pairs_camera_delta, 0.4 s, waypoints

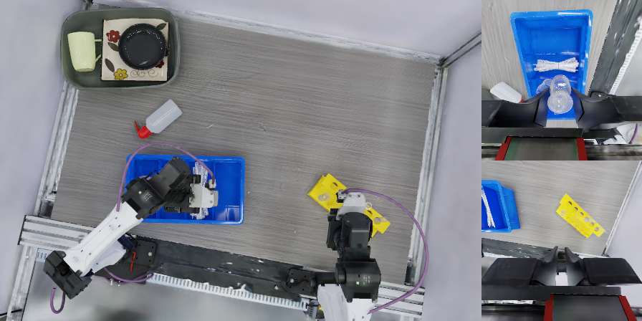R 243 167 1246, 0 -42 91, 100 2 1, 16. L -152 93 1353, 47 11 88, -4 99 -11, 45. Camera 1526, 1 -12 -99

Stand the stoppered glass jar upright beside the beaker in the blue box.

R: position x=+0 y=+0 z=+0 rotation rx=-0.1 ry=+0.0 rz=-0.1 grip=+1 | L: position x=-49 y=+11 z=+23 rotation rx=+0.3 ry=+2.8 rz=+3.0 grip=-45
